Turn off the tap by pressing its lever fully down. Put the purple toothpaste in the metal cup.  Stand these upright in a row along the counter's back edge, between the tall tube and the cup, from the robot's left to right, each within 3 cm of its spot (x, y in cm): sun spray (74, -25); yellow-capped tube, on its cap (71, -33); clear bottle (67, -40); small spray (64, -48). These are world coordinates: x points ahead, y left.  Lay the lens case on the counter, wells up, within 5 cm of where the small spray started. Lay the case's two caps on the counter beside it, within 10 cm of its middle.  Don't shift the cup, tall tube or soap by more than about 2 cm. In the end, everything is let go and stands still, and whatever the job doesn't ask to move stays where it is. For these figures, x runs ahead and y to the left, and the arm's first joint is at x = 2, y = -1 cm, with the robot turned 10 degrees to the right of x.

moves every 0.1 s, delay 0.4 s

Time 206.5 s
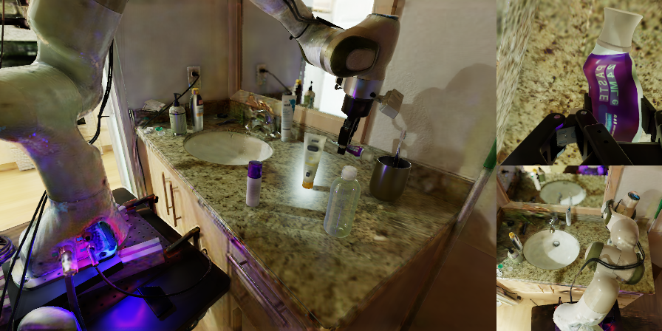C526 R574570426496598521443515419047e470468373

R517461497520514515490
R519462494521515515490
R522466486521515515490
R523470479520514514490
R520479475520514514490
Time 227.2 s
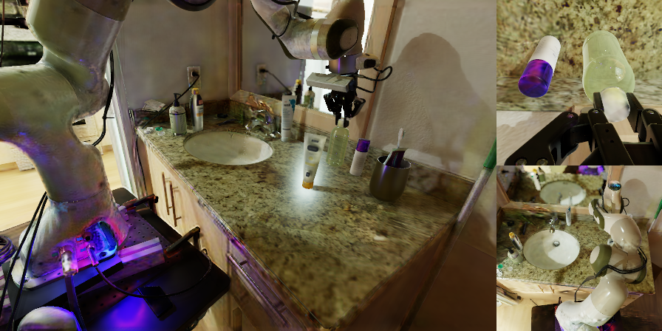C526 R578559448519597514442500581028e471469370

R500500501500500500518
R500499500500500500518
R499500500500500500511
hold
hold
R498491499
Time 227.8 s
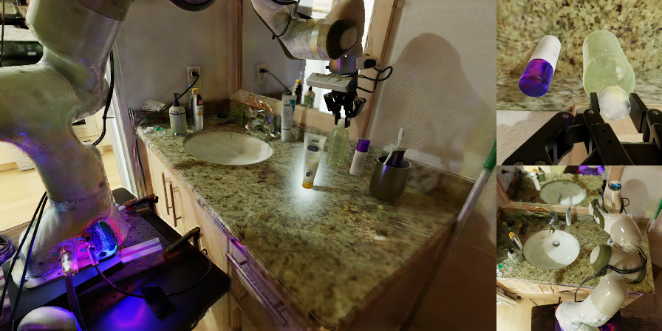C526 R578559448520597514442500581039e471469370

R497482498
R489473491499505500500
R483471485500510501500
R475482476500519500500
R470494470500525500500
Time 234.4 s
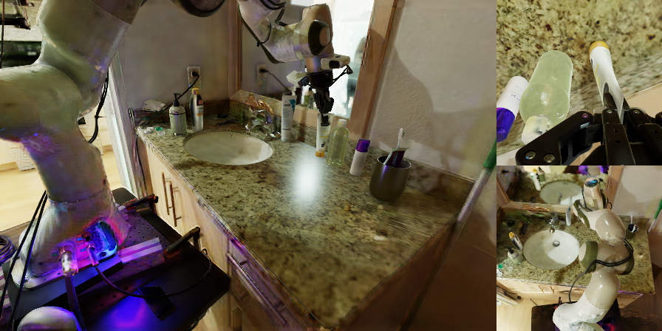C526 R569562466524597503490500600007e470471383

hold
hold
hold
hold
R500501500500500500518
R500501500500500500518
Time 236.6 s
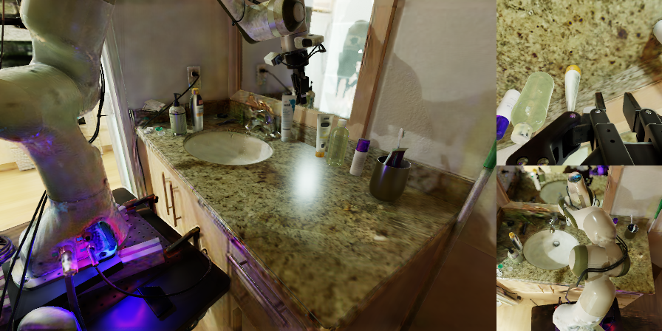C526 R547547477524597502490501600025e457460384

R446496527500501500506
R447496527
R446496528500500500505
R447496527
R447496527500500500506
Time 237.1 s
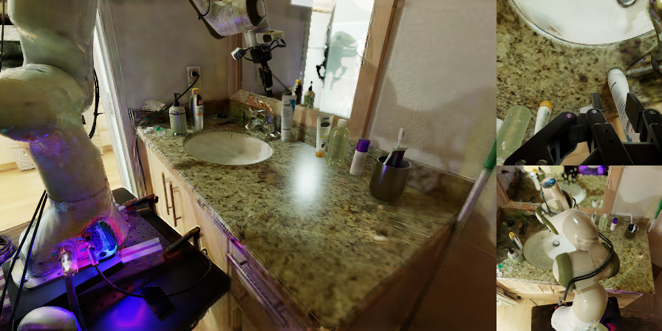C526 R517545492524597503490500600031e445453388

R447496527
R447495528499500500508
R448497529
R448497530500501500508e491506521
R448496530e489507522
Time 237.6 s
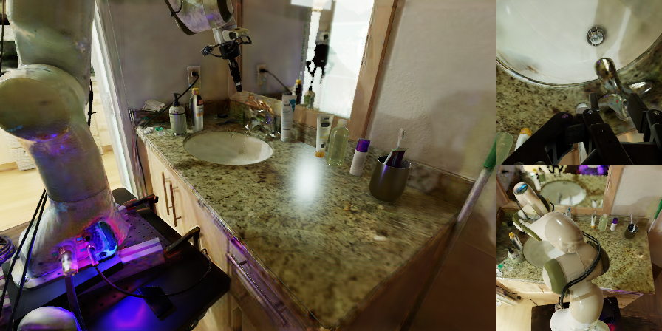C526 R488543507524597503490499599038e438452394

R447496529499500500507
R448496529
R455497528500501500506
R456496525
R468496517
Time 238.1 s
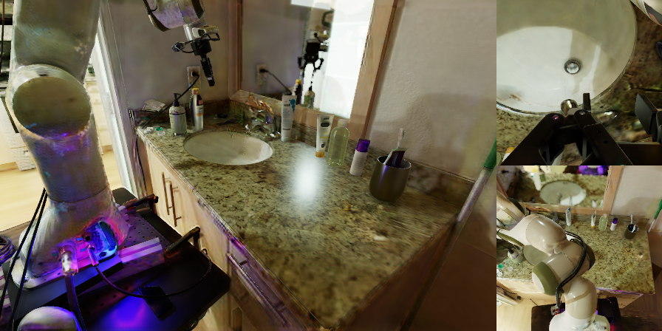C526 R459541522524597503490500599049e434455402

R479498512
R494500506
R499500502
hold
hold
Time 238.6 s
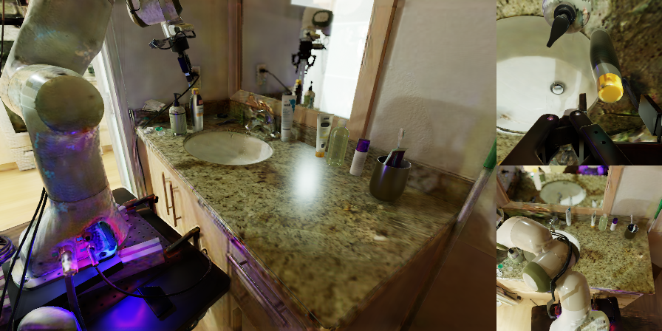C526 R437539534524597503491500600056e430460413

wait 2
R503507500
R507515500
R510525501
R511530502
R508524501
R505517501
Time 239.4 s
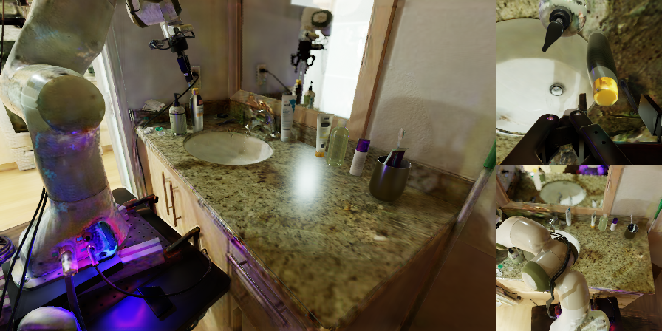C526 R437540535524597502491500600056e430462414

R502506501500500500460
R500503501500500500460
R500501501500500500460
R500501501500500500460
R500501501500500500466
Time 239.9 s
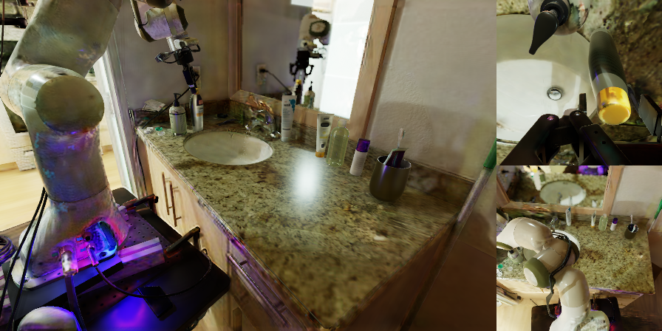C526 R441551535524597502491500600054e433464416

R500501501500500500469
R500494500500500500469
R500486500500500500469
R500480500
R499478499
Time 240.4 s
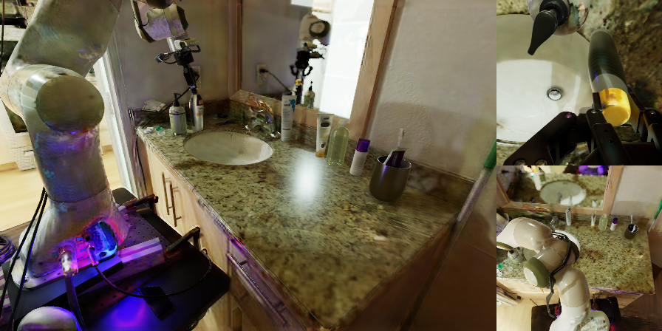C526 R441552535524597502491500600031e433464416

R499488499
R499495499
hold
hold
hold
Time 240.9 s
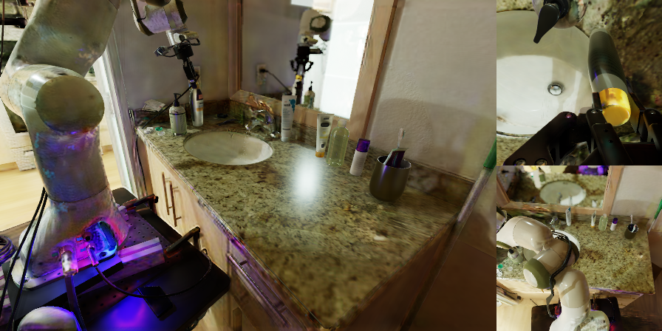C526 R441545535525597502491500600031e432463415

hold
hold
hold
hold
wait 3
R506495495
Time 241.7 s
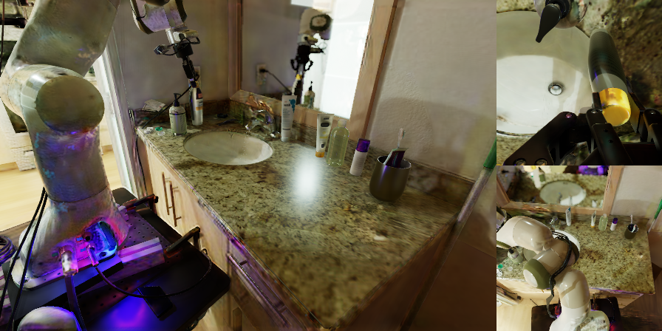C526 R441544535524597502491500600031e432462414

R512490489
R524480478
R531475471
R539472464
R542473462
R544476463
R545478464
R548484465
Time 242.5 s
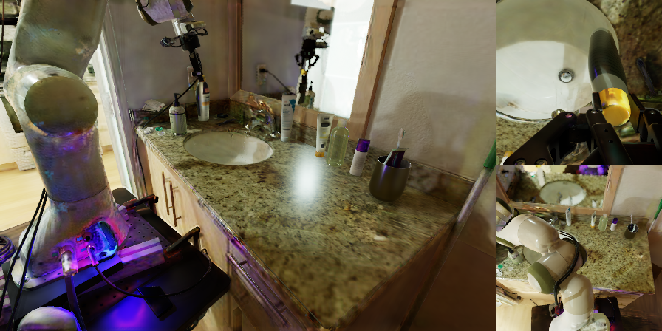C526 R452535525525597502491500600031e432456405

R551488465
R554496468
R555501471
R556509475
R557513478
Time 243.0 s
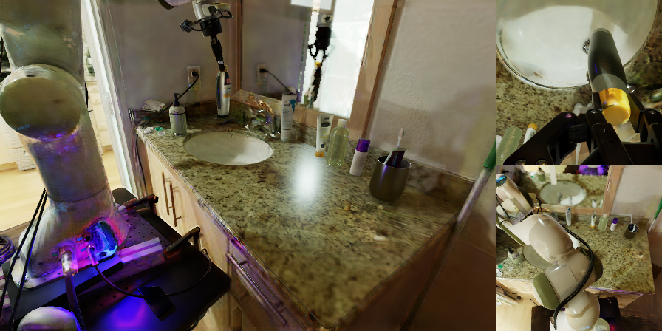C526 R478524506525597502491500600031e428448391

R558517483
R560517485
R560517487e528514509
R560517489e529517511
R559519493
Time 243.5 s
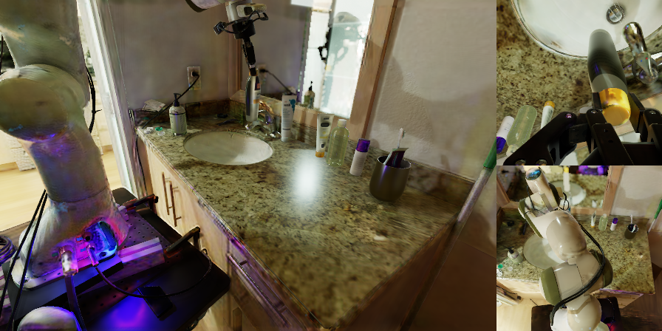C526 R508527491524597502491500600031e433448387

R561520494
R556522495
R549522497
R528524500
R515525501
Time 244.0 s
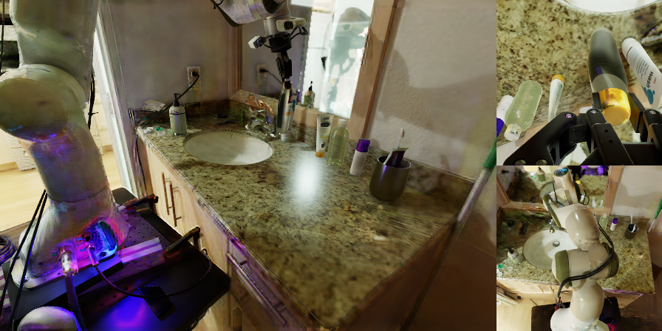C526 R539537484524597502491500600031e448455390

R503520502
R501513501
R501506500
R501502500
hold
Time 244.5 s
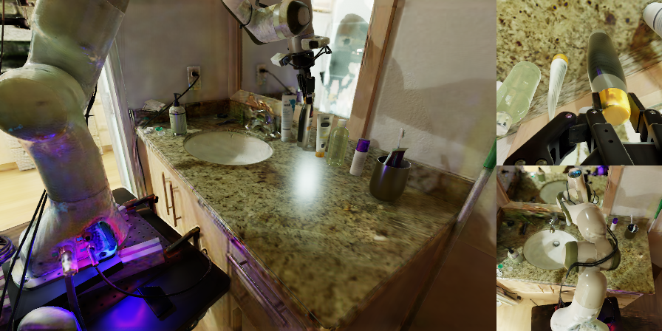C526 R556550483524597502490500600031e460466394

hold
hold
hold
hold
hold
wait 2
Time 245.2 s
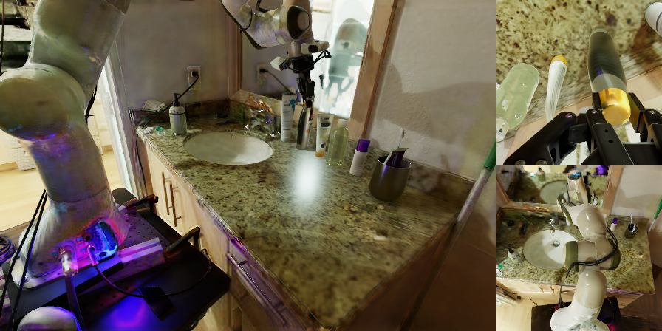C526 R556552483524597502490500600031e460466394

R500501501500500501518
R500501501500500500518
R500501500500500500518
R500500500500500500511
hold
R500498500
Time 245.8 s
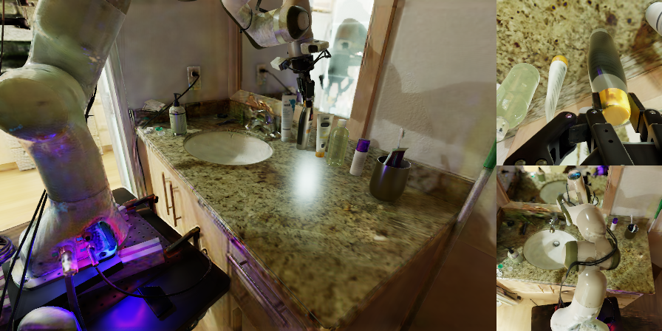C526 R556552483524597502491500600034e461466394

R498490500
R496481500
R481475496500497501500
R468475493500494501500
R450493488501490500500
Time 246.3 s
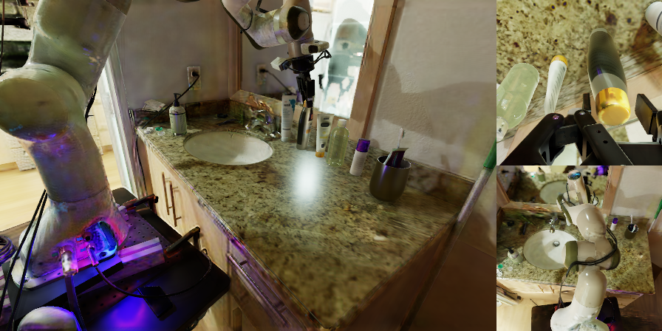C526 R556551483524597502491500600049e460466394

R441508486501488500500
R437520485501487500500
R439515488501487500500
R438512491501487500500
R437513492501487500500
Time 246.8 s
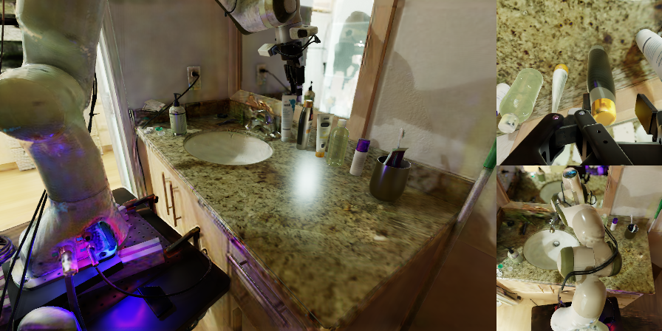C526 R541543480524597504480501598049e449456389

R438513494501487500500
R438513496500487500500
R438513500500487500500
R437513502501487500500
R439512503501487500500
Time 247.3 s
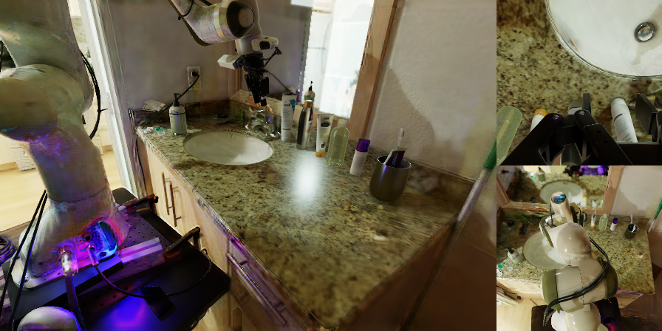C526 R508551475522597510456500590049e427445381

R439512505501487500500
R438512509501487501500
R439513509501487501500
R440512511500487500500
R441511513500488500500
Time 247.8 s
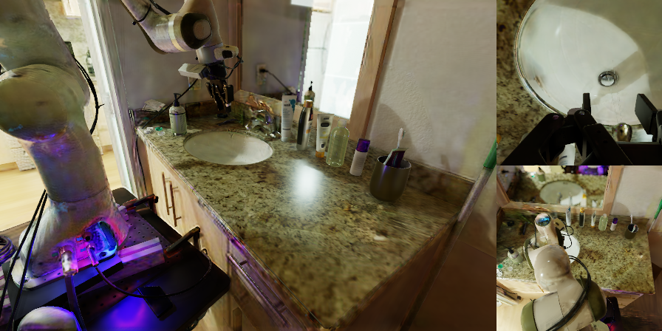C526 R476557476519597515435501576049e408442377

R440511515500488500500
R441512515501487500500
R440513516501487500500
R441514517500487500500
R443514521500487500500e519501519
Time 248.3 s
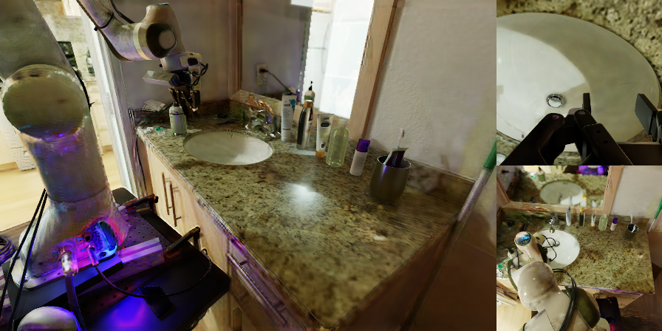C526 R443563482514597519419500558049e400442374

R444514525500487501500
R448516530500486501500
R450516534500485500500
R457518543500484500500
R462520547500484500500
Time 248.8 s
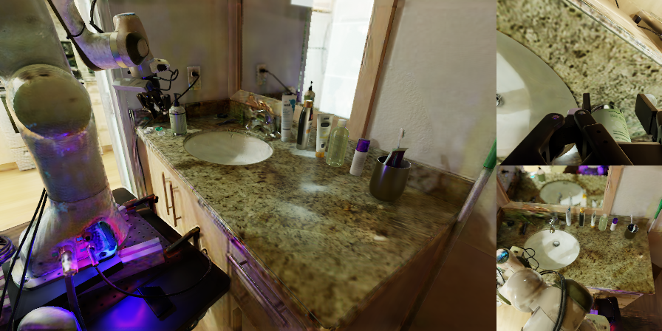C526 R411570490509597522407501536049e403443380

R477518551500486500500
R486516550500488499500
R496511539500491499500
R499509527500494500500
R501503511
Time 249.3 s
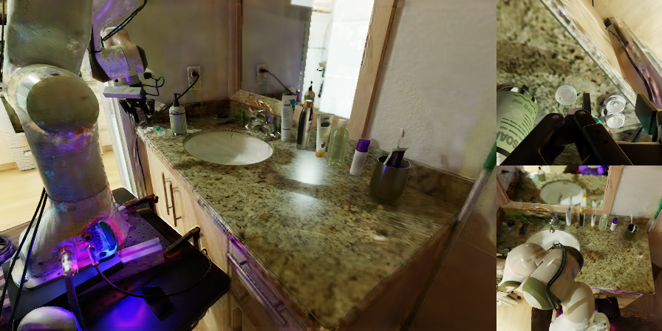C526 R387579510501597524400499507049e424453403

R501500504
hold
hold
hold
hold
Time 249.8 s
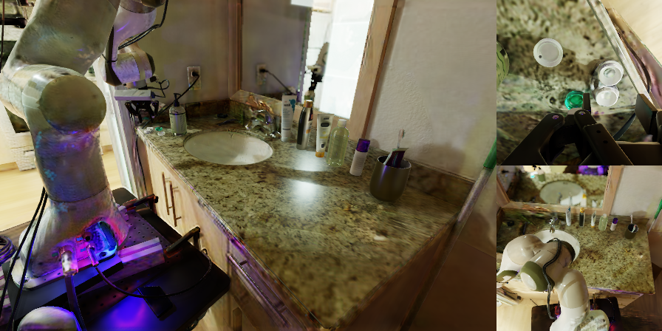C526 R386584524499597524400500495049e429463416

R500505502500501500500
R499511503500502500500
R498518504500503500500
R498519506
R499516505
R500512505
R500506503500501500460
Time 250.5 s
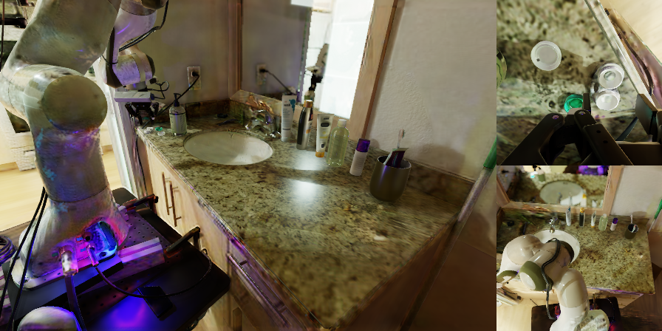C526 R385587524500597524400500497049e429464418

R499502502500501500460
R499500501500500500460
R500500500500500500464
R501500500500500500473
R500501500500500500479
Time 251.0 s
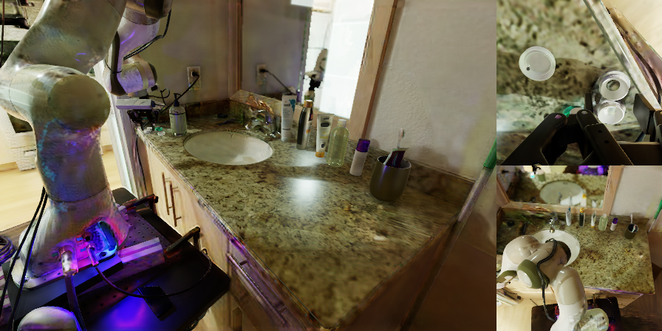C526 R385593526500597524400500499041e429468422

R500493500500500500480
R500485500500500500480
R500479499
R500480497
R499490497
